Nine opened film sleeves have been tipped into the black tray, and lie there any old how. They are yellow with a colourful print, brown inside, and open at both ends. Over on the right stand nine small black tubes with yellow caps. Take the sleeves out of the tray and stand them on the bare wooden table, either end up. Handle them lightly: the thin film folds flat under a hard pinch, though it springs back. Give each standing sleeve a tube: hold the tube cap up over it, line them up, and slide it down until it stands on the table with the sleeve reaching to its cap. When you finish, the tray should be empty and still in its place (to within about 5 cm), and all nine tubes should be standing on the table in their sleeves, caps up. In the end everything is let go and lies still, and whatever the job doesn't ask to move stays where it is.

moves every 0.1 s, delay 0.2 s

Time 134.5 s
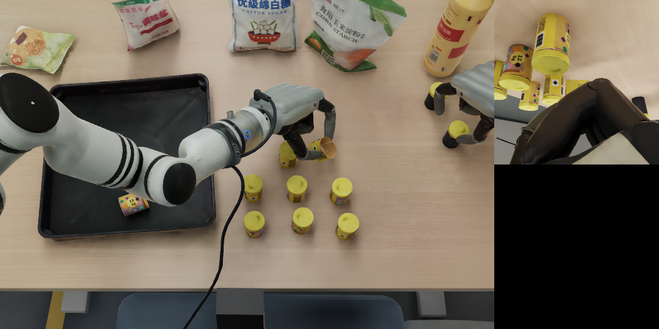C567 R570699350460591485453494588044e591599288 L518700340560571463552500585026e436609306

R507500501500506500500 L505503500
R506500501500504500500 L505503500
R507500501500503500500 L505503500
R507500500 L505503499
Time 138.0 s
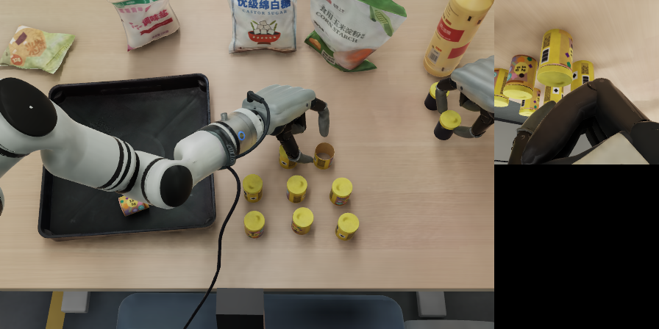C567 R565694348460590484453494588029e592591289 L513699342561572468546500589044e434609306

R478495498501494500500 L471495497501486504500
R477495499500494500500 L471498496500486505500
R477495499500494500500 L470499497500487506500
R477495499501494500500 L471499497500487507500
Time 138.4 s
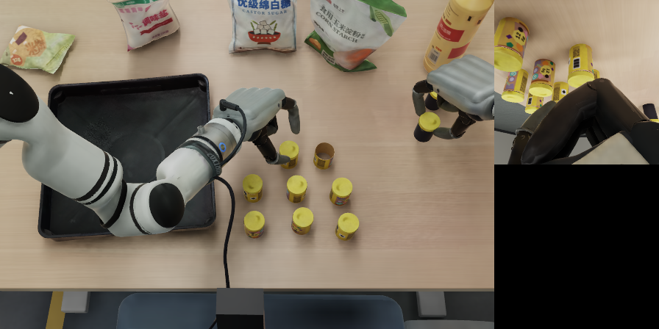C567 R557692347462590481446494584029e590589291 L502697341562576480528502596044e432606308

R477496499500494500500 L471499498500487507500
R477496499500494500500 L473499497500488508500
R476496499501493500500 L474500495499490509500
R477496498500493501500 L474499495499491509500
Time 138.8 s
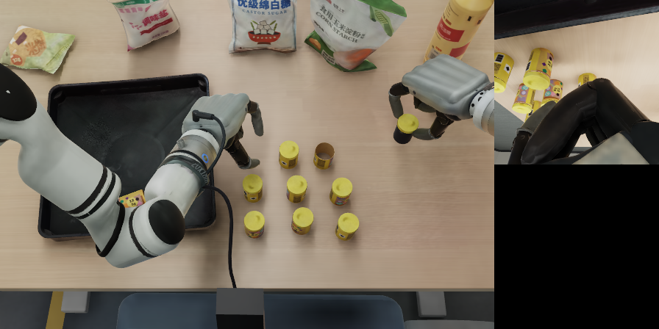C567 R548691346464591478439494579029e588588293 L489698340555583491510504599044e432606308

R478497499500494501500 L473499496499491510500
R480497499500494500500 L473499496498491511500
R481498498500494500500 L474500496497492511500
R484497499500493500500 L475500496497494511500
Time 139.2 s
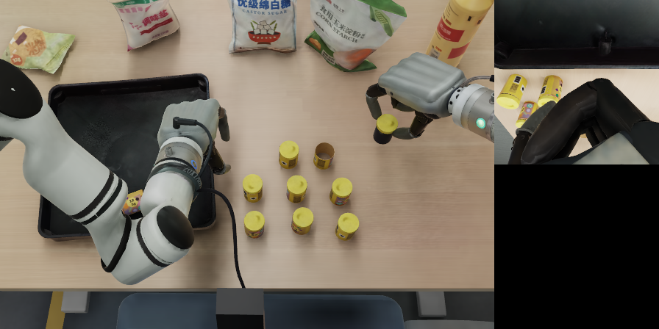C567 R541690345465591476433494574029e585587295 L478698338545589495497507600044e434605308

R485498498500494500500 L474499498497494512500
R488499499501494500500 L476498499496494512500
R489499498500494500500 L479498500496495512500e503498501
R491499500500493500500 L483498501496496512500e506499500
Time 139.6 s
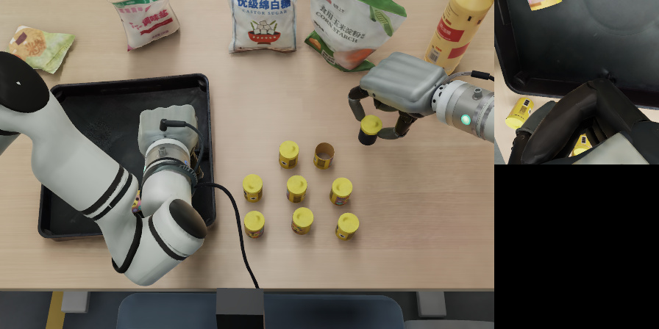C567 R535689344467590473427494568029e583587297 L466699335527596492485512598044e436603308

R491499501501493500500 L485499500495496512500
R492499500501493500500 L489500499495498512500
R492499499500494500500 L492499500495498512500
R493499500501494500500 L493499499495498513500
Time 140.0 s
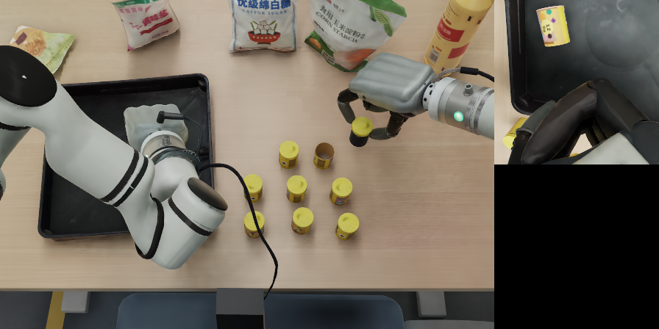C567 R532689344469590470421494562029e581587299 L459698335509599486479516596044e440602309

R492499499501493500500 L495499500495499512500
R493500499500494500500 L495500500494500512500
R492500500500494500500 L495501500494500512500
R493501500501496500500 L496501500494501511500
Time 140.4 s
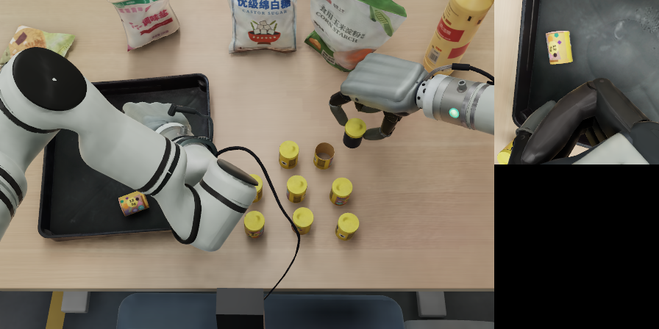C567 R530689343472590468417494556029e579588300 L455698335493597478474519595044e446602308

R494501500 L497501499494501510500
R496500500 L499500499497500506500
R497501500 L499501499498500504500
R498504500 L495501498497501504500
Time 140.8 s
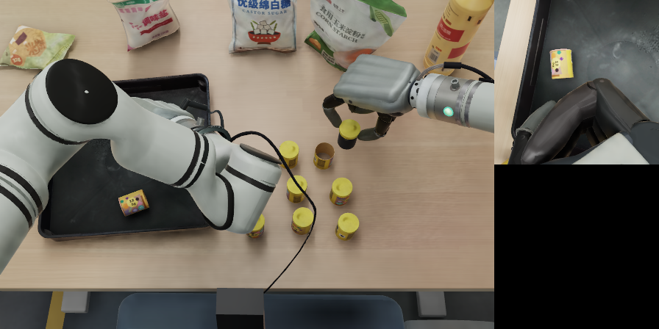C567 R528690343473591467415494552029e577589301 L452698335477593470472523593044e452603306

R498503500 L497501499
hold
hold
hold
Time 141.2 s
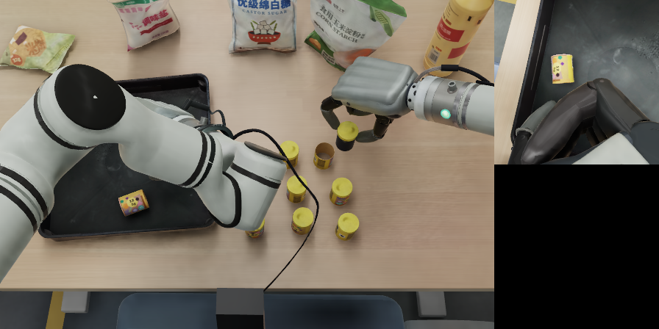C567 R527691343473591467415494552029e577590301 L451698334474591468471524593044e453604305

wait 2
R495500500 L493503492500500501500
R489501498 L486505485
R485501497 L483507481498499503500
R484501497 L485506484498499503500
R486503498 L489507488499498503500
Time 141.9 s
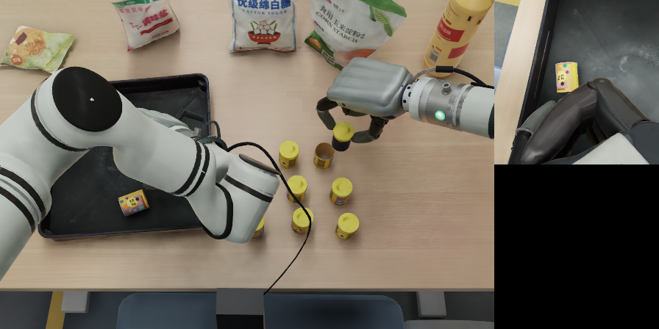C567 R524691342473591467415494552029e576590301 L447700330472590467471525592044e452606305

R488504498 L491508490499498503500
R493505499 L495509493498498503500
R497506500 L496508494498499503500
R500506500 L499509496
